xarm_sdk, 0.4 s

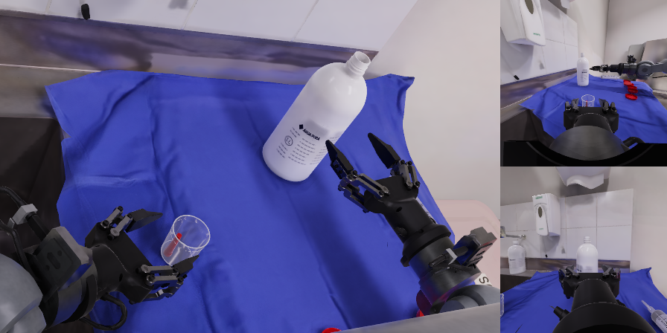R 497 -455 130, 98 18 -1, 18 -98 0, 89. L 392 -165 69, 41 -88 -26, -91 -42 0, 68. Camera 4 213 702, 51 -55 -66, -34 -84 43
right.set_servo_cartesian([497.1, -455.0, 129.9, 152.6, -89.4, 37.5])
right.set_gripper_position(847)
left.set_servo_cartesian([391.8, -165.5, 69.1, 180.0, -74.7, -65.1])
left.set_gripper_position(646)

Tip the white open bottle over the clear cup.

right.set_servo_cartesian([494.0, -455.3, 148.4, 156.8, -89.5, 33.3])
right.set_gripper_position(850)
left.set_servo_cartesian([391.7, -164.2, 78.7, 179.8, -74.8, -64.9])
left.set_gripper_position(649)
